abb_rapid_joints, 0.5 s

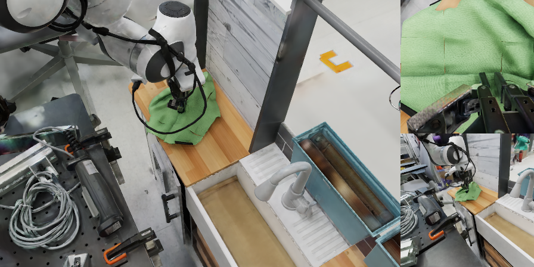R joints 22 58 1 -99 -5 158 70, 571 243 135, 0 -1 -100, 68 73 0, 14. Camera 347 -367 985, 23 50 -84, 91 -42 0
MoveAbsJ [21.6,58.0,0.9,-99.1,-4.7,158.1,69.6], vmax, fine, tool0;
g_MoveTo 13.8;

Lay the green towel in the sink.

MoveAbsJ [20.8,52.3,0.7,-107.1,-4.8,160.3,68.7], vmax, fine, tool0;
g_MoveTo 0.3;
